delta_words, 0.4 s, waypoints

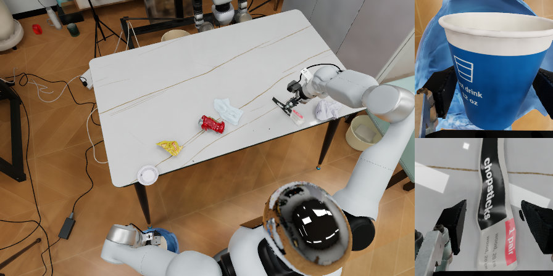R 386 1132 796, -20 94 26, 79 0 62, 59. L -275 1635 232, 26 96 1, 18 -4 -98, 72. Camera 1936, 0 88 48, 100 0 0

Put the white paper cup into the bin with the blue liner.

R right 0 close 1 L tipaway 0 open 19
